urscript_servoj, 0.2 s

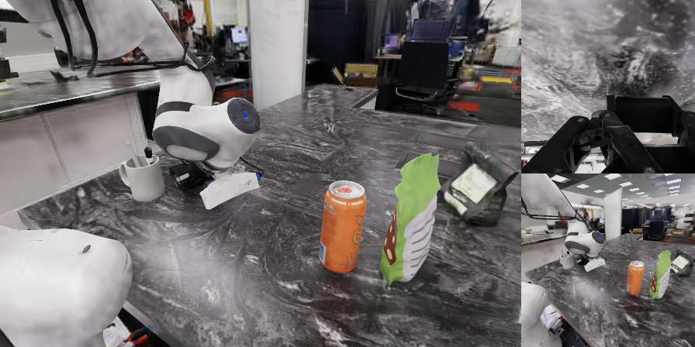R joints 38 -16 -22 -155 68 142 -122, 397 232 18, 12 70 -71, -99 17 0, 47. Camera 15 -350 397, 66 59 -47, 65 -76 -3
servoj([0.6662, -0.2779, -0.3854, -2.7115, 1.1819, 2.4706, -2.1308])
rq_move(119)

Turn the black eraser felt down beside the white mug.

servoj([0.6683, -0.2779, -0.3833, -2.7096, 1.1885, 2.4762, -2.1248])
rq_move(58)
